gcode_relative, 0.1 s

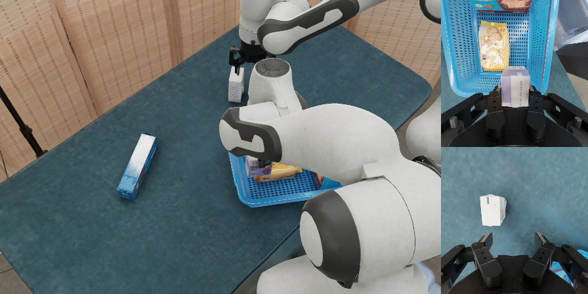R 582 -158 160, 0 0 -100, -79 -61 0, 73. L 336 60 196, 0 1 -100, -84 55 1, 37. Camera -54 565 1174, 41 -38 -83, -68 -73 0

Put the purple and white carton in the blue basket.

T1 G91 G1 X16.4 Y-1.8 Z-6.2 A-0.2 B-0.1 C-0.4 S73.0
T2 G91 G1 X-3.6 Y-0.9 Z-1.2 A0.0 B0.1 C0.2 S27.4
